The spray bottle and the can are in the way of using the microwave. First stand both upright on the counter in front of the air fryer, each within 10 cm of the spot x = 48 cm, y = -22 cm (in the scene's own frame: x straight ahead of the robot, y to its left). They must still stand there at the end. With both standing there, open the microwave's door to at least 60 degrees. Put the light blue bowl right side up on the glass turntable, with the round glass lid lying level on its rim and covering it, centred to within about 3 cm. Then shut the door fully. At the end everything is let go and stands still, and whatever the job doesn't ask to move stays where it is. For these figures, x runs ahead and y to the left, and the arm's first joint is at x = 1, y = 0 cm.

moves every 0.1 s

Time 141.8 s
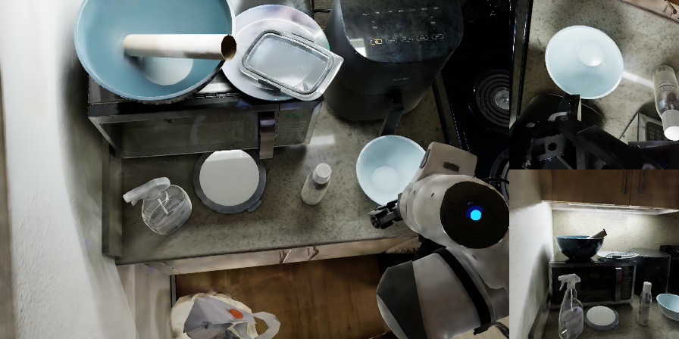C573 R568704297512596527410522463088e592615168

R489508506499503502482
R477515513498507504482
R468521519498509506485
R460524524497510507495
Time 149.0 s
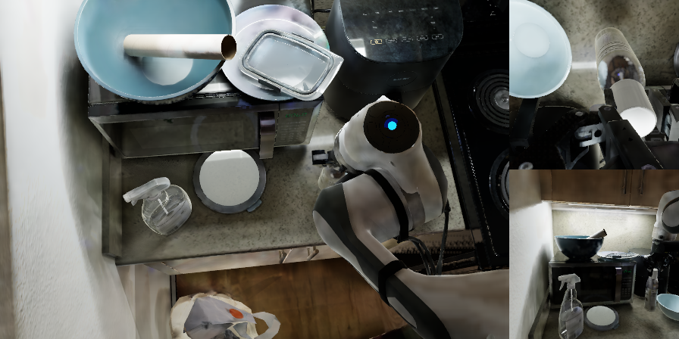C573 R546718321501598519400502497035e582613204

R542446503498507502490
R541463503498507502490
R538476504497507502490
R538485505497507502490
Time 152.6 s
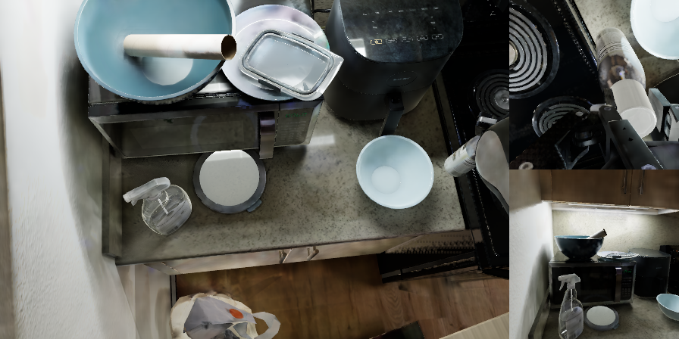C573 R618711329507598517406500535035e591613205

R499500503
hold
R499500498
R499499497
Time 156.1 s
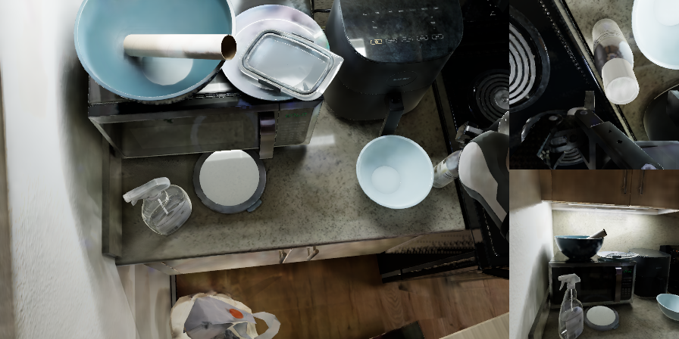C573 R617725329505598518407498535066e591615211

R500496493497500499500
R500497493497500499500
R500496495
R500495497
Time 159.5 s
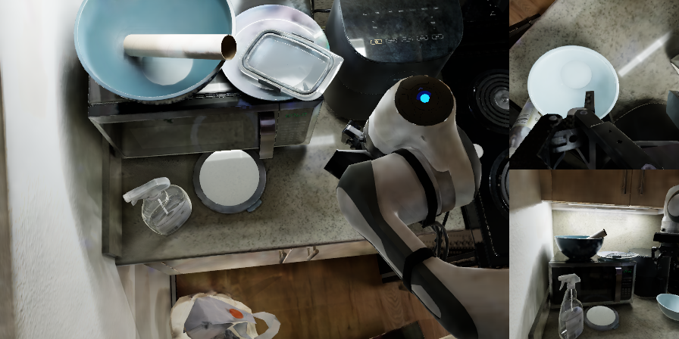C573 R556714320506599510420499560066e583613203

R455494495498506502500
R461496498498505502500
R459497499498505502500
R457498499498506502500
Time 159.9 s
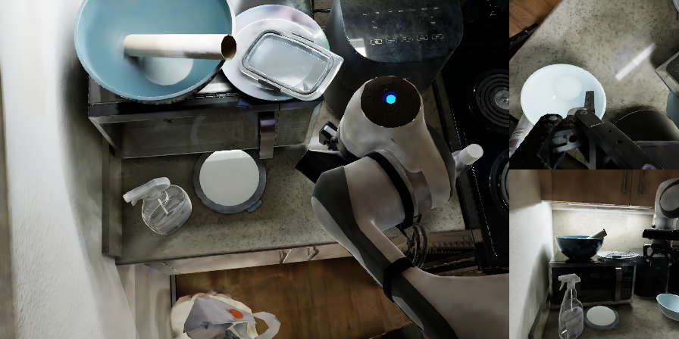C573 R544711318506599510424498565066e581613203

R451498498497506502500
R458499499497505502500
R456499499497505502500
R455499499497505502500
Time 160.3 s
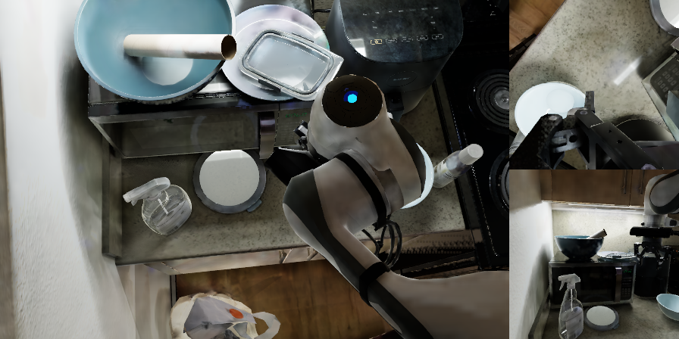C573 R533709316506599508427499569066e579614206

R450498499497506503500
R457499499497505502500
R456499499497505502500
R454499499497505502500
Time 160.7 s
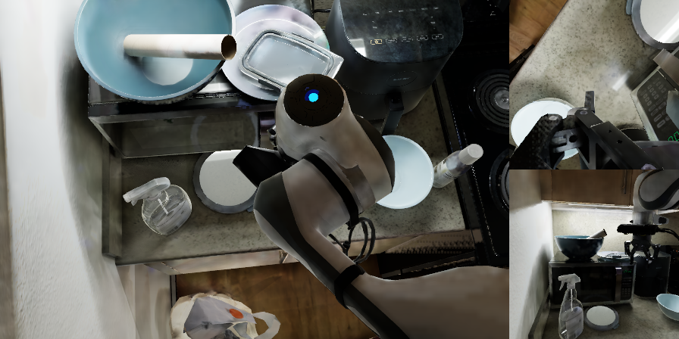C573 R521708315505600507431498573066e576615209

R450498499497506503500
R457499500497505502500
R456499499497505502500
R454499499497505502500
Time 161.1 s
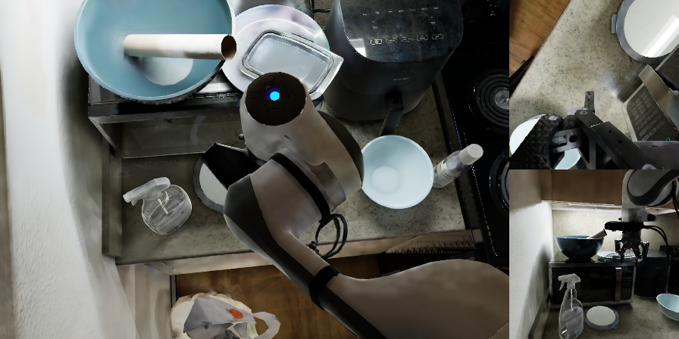C573 R510706313505600506435498576066e574616212

R449498499497506502500
R457499500497505502500
R455500500497505502500
R454501501497505502500
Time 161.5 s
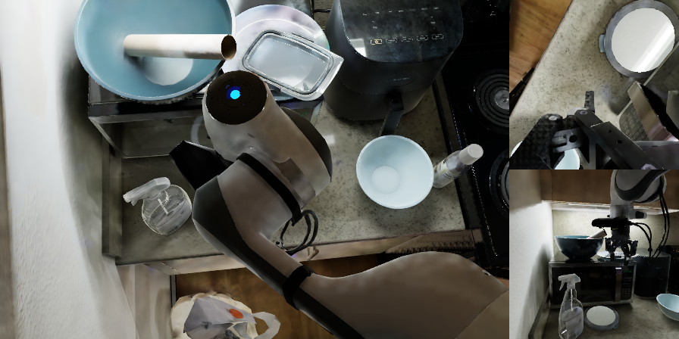C573 R497704312503600505440498580066e569618216

R449501500498506502500
R456502501498504501500
R455504500497504501500
R453505500497505501500
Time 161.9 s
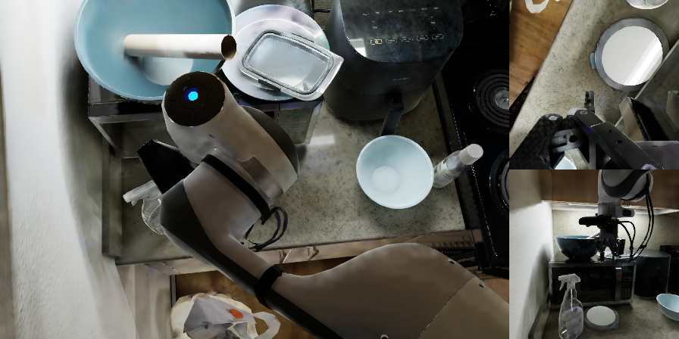C573 R485703310503600504444498583066e565621221

R449506500497506502500
R445508499497506502500
R443510498497506502500
R452510500497505502500
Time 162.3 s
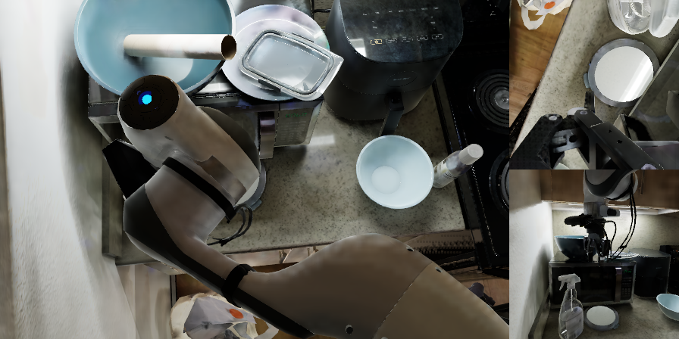C573 R471703309502600503450498587066e559625226

R453512501497505502500
R457512501497504502500
R463511502497503502500
R466511501497503502500
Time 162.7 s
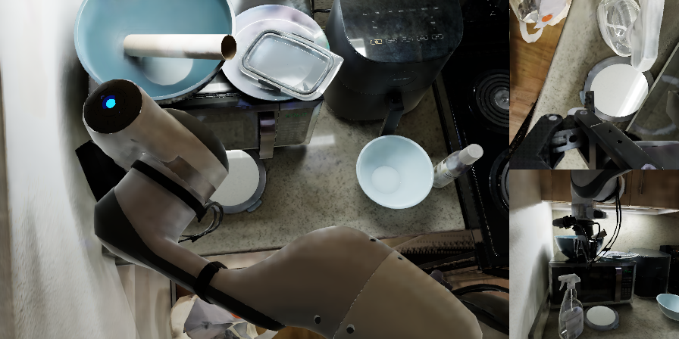C573 R461705308502600502454499589066e553630229

R470510502497503502500
R473509502498502502500
R477508502498502502500
R480508501
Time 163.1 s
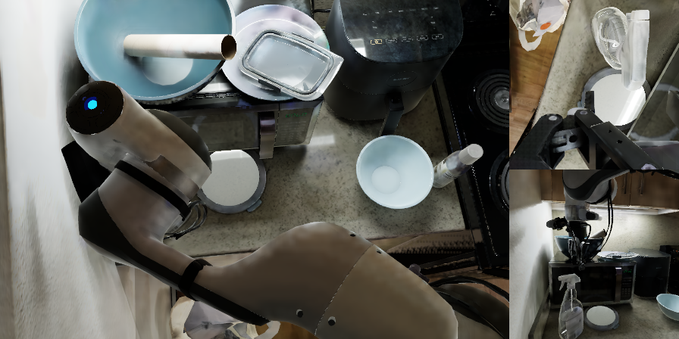C573 R456707308501600502456499590066e549634232

R482508501
R483508501498501501500
R483508501
R484508501
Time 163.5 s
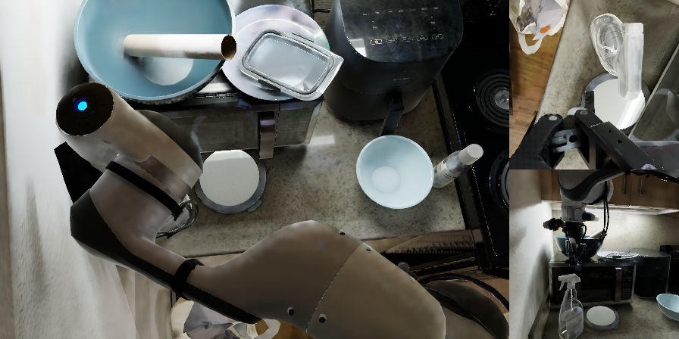C573 R453707307501600502458499591066e547636233

R484508501
R487507501
R490506502
R492506502
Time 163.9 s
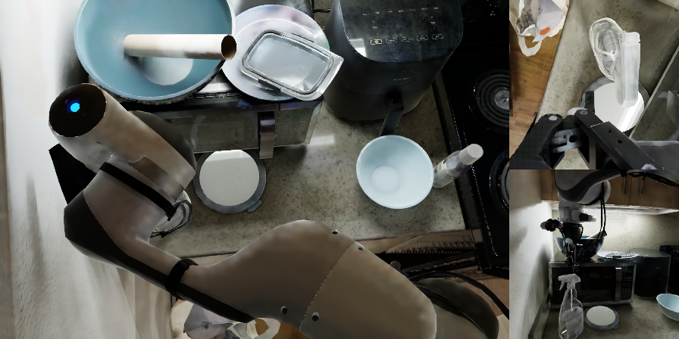C573 R451708307501600501458499591066e546637233

R493506502
R494506502
R494506501
R494505501
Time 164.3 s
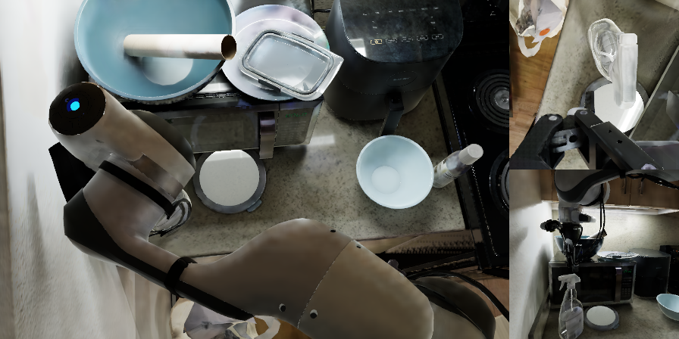C573 R450709308501600501458499591066e545638234

R495504500
R496501499
R498499498
R499498498
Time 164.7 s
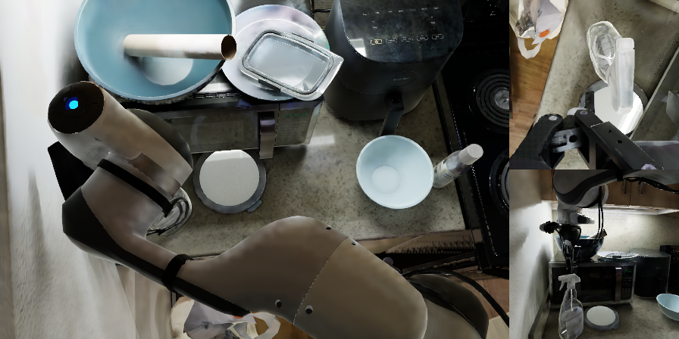C573 R449710308501600501458500591066e544640235

R500498498
hold
hold
hold
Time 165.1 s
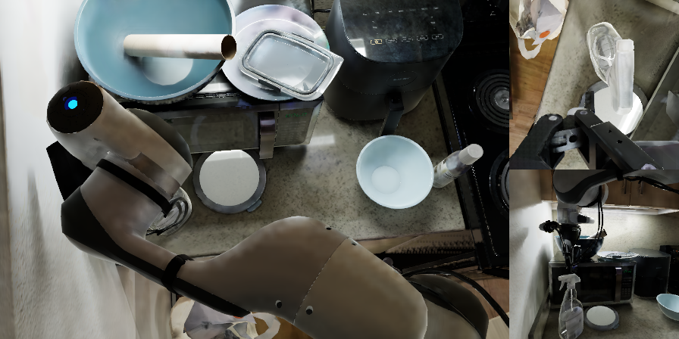C573 R449709308500600500458500591066e544640235

hold
hold
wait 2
R502510500
R501517500
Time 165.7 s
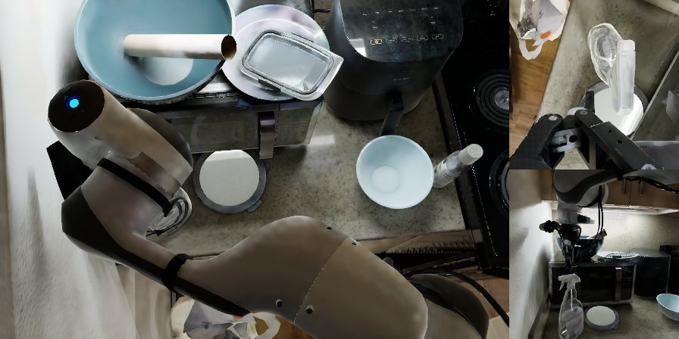C573 R449710308500600500457500590066e544640235

R501523500
R499519501
R497518503
R497516503
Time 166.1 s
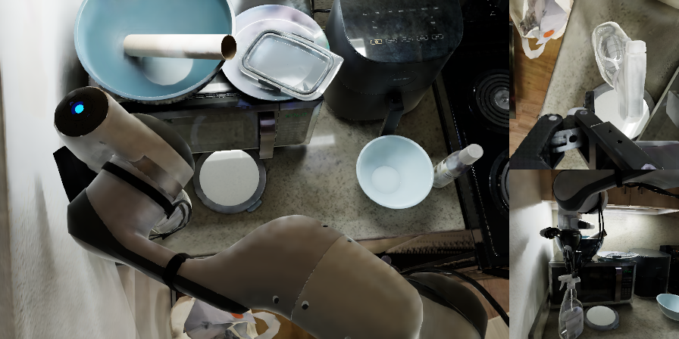C573 R450715307501600498457502590066e544640235

R497515504
R497514504
R497514504501499502500
R497514504
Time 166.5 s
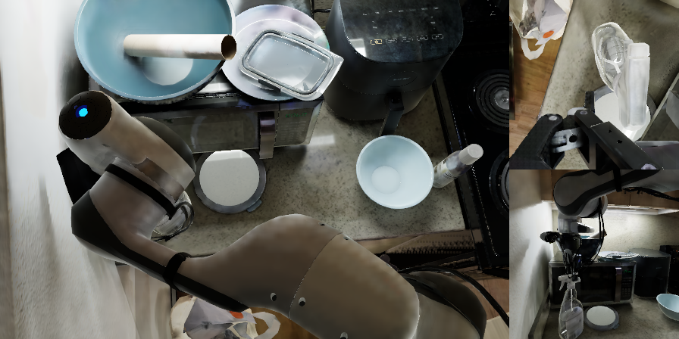C573 R450718307501600498457502590066e544641236

R497514504
R497511503
R497508503502500502460
R497505502502500502460
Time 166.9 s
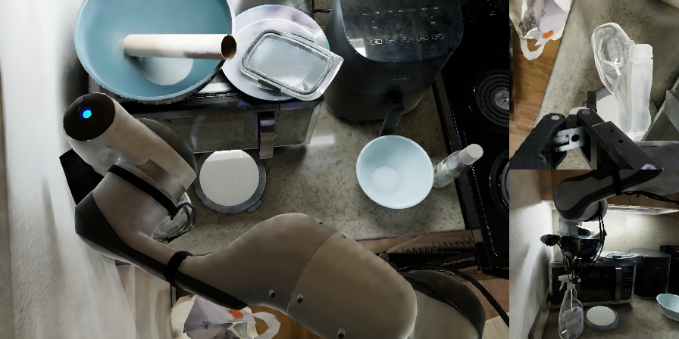C573 R450720307501600498456502590063e544641236

R497504502502500501460
R498503502502500501460
R498503502502500501460
R498503502502500501465
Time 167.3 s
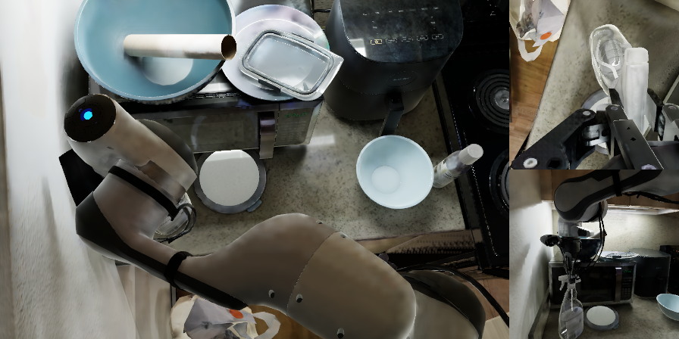C573 R449721308500600499456501590025e544641236

R500502501501500500474
R501502501501500500475
R501502500501500500476
R501502500501500500476
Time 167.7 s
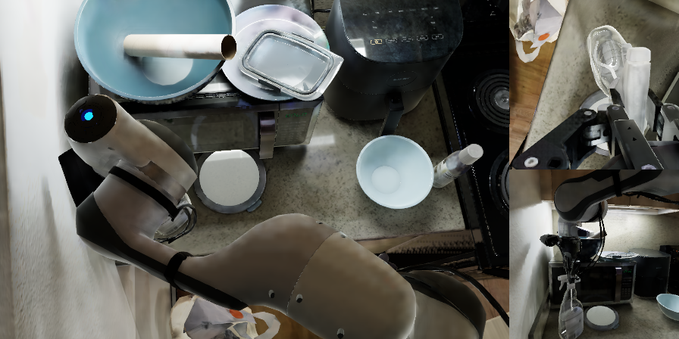C573 R448721308499600499456500590024e544641236

R502502500
R502502500
R501502500
R501502500
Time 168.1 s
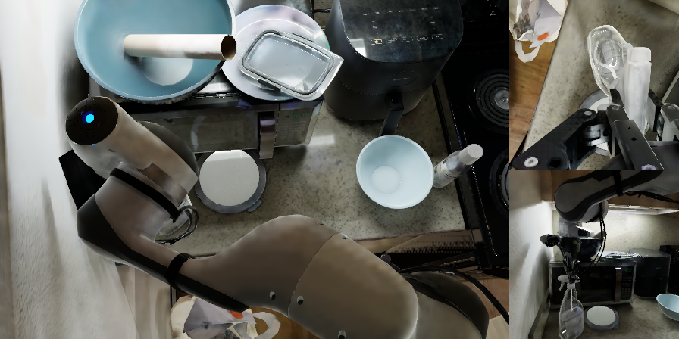C573 R449721308499600500456500590024e544640235

R501502501
R501502501
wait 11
R506483498
R510464496
R524448489
R537432482
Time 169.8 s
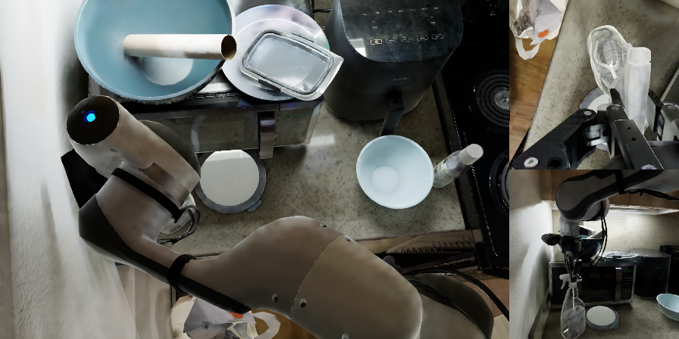C573 R451718308500600500457500590025e546638234

R533436482
R541431476
R546431473
R537445476
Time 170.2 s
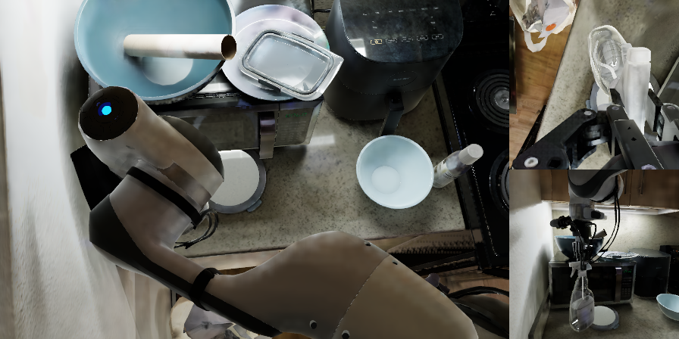C573 R461704304500600500457500590024e554629227

R544446477
R550448477
R554452480
R556455482
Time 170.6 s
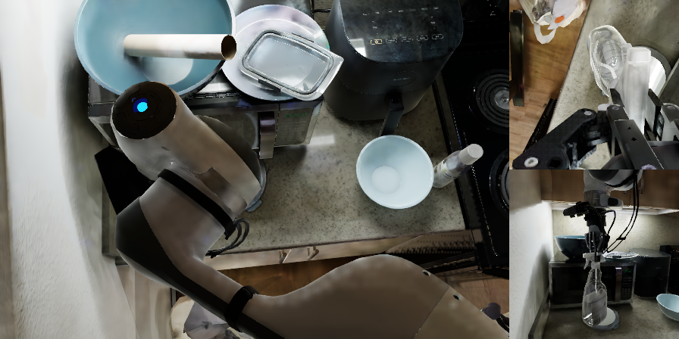C573 R474696300501600500457500591024e562621219

R553459484
R551466486
R550471488500499501490
R549474489
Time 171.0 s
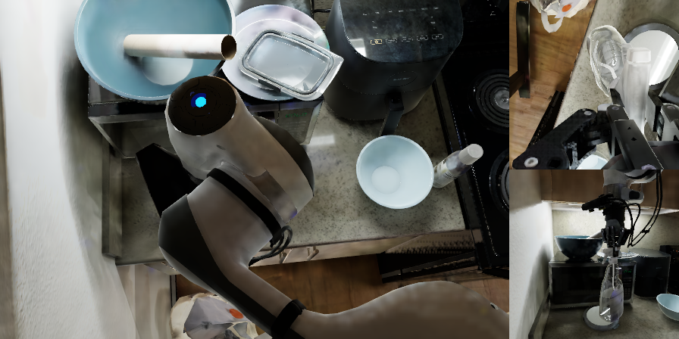C573 R490692299501600499458501591024e570616211

R535476490
R534477492
R534477494
R539477496501499503490
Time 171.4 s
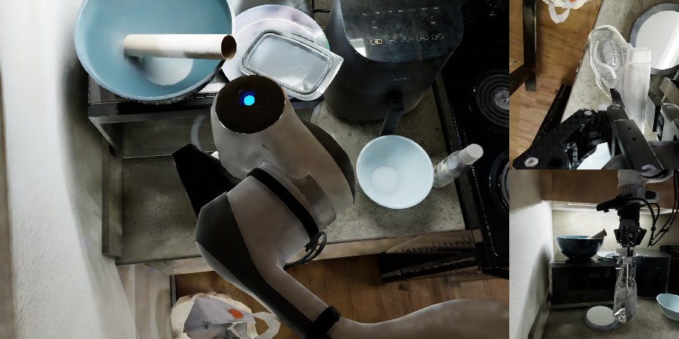C573 R503691298502600498458503591024e575614205

R531477497502499503490
R532477498502499503490
R533477498503498503490
R537477499502498503490
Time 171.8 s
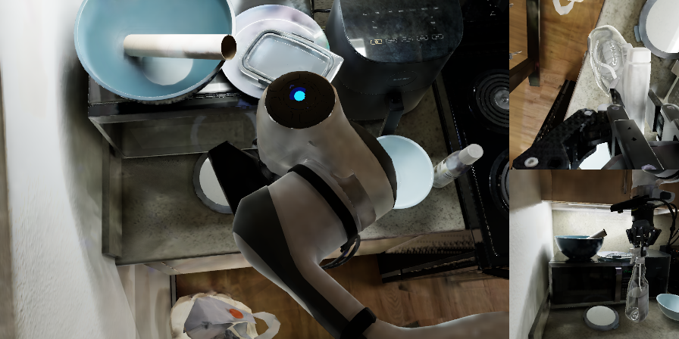C573 R515691298502600497459504591024e579613200

R529477499503498503490
R531477499503498503490
R532477499503498503490
R537477500503498503490
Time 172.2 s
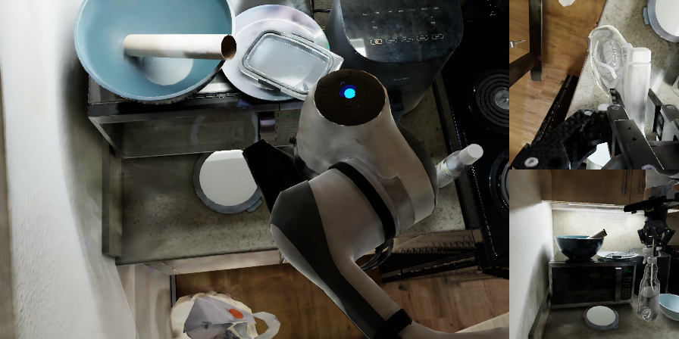C573 R527691298502600497459504591024e583612195

R528477500503498503490
R530477500503498503490
R531477501503498502490
R536477502503498502490
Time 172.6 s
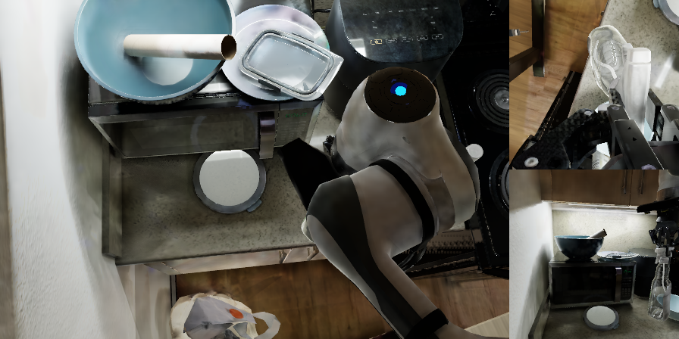C573 R539691299501600496459504591024e586612191

R529477502503498502490
R531476502504499502490
R534476503504498501490
R539476504504498501490
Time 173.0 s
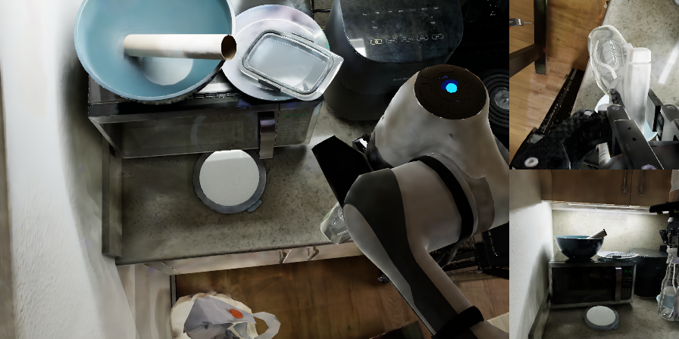C573 R550691299500600496460503591024e588612188

R531476504504498500490
R534476504504498500490
R536476505504498499490
R542477505504498499490
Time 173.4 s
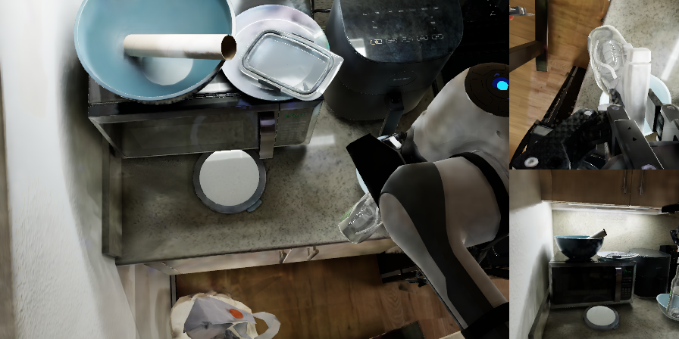C573 R561691299498600496460503592024e590612185

R535476505504498498490
R537476505504498498490
R538476506504498498490
R543477506504498498490
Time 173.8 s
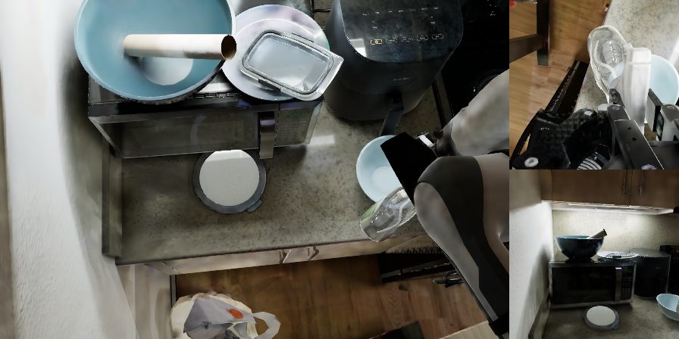C573 R573692300498600496460503592024e591612184

R534477506504498498490
R536479506504498498490
R537480508504498498490
R539481509504498498490
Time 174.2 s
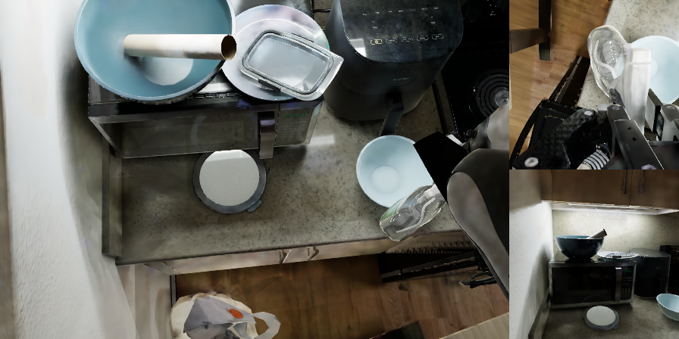C573 R584692300497600496460503592024e592612183

R544484510504498497490
R546486511504498497490
R536486511504498497490
R533488513504498497490
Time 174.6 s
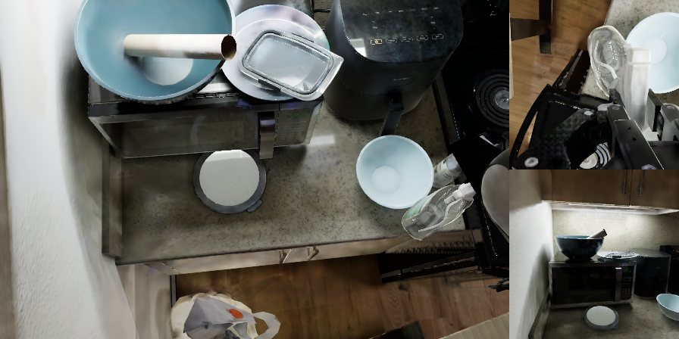C573 R597695300497600497460502592024e593612183

R530488514503498497490
R525488514503498497490
R524488515503498497490
R522487515503498497490
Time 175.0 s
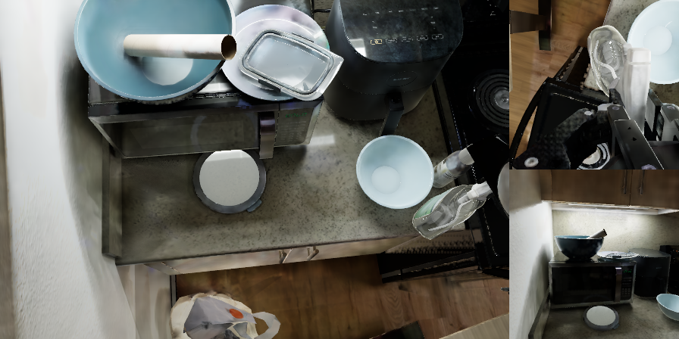C573 R604698301496600497460501592024e594612184

R520486514503498496490
R516484513503498496490
R514483513502498496490
R512482513502498497490
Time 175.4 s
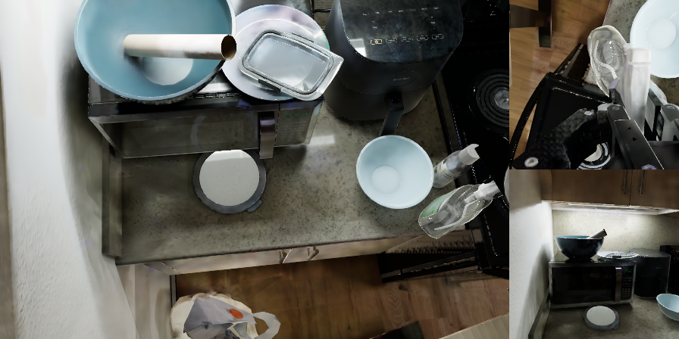C573 R607699301497600497460501592024e594612185

R513482513503498497490
R513482514503498497490
R512481514503498497490
R511481513503498496490
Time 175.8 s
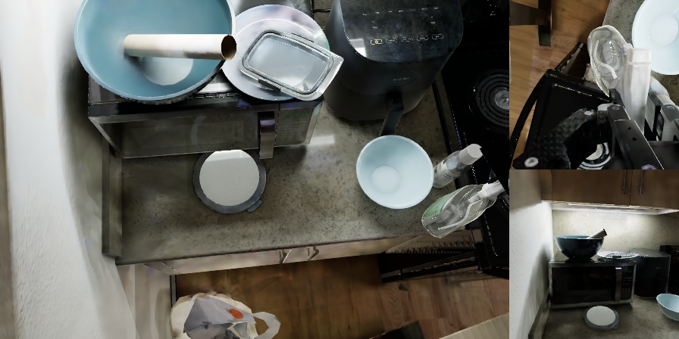C573 R610701302496600498460501592024e594612186

R509480513502498496490
R507479512502498496490
R506478512502498497490
R506477512503498497490
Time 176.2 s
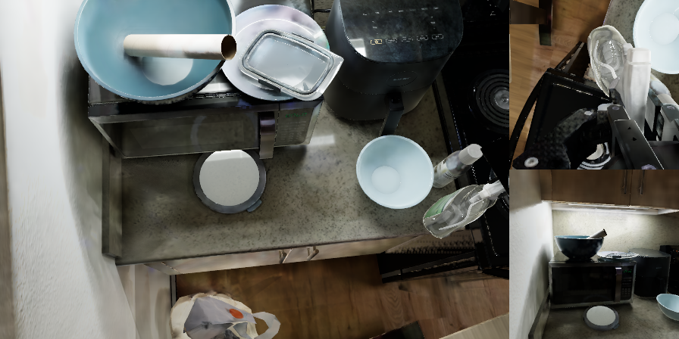C573 R611702302497600497460501592024e594612187

R506477512503499497490
R505477512503499497490
R504478511503499497490
R503481508502499497490
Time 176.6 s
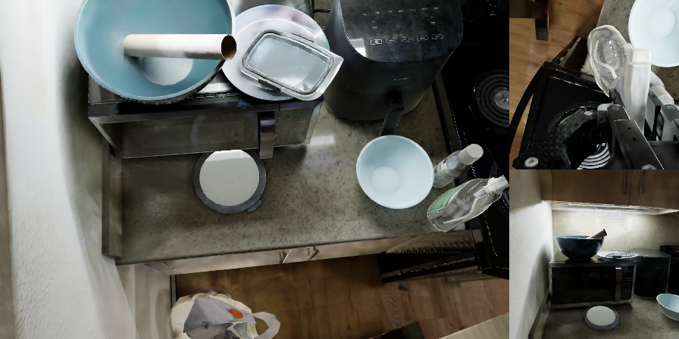C573 R612698304499600500459499591024e594612187

R501488504
R500495499
R499500497
R500502497
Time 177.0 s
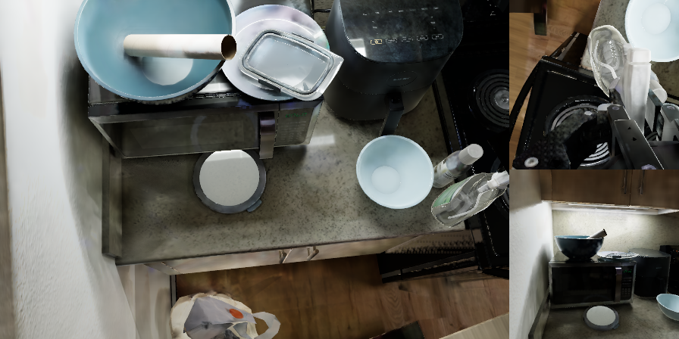C573 R612695305500600500459500591024e593612187

R500502498
hold
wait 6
R500513501
R500527501
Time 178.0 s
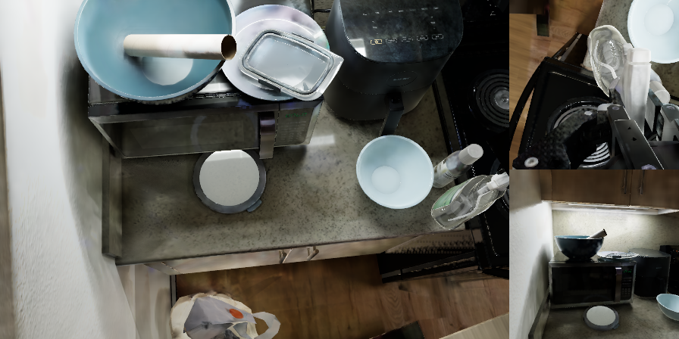C573 R612697305500600499459501591024e593612188

R500539501
R500547502
R500546502
R500542502
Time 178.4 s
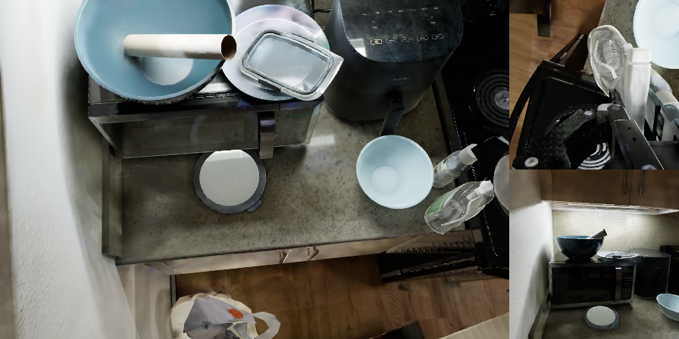C573 R612709305501600498459502591024e593612191

R500535501
R500529501
R500524501
R500522500
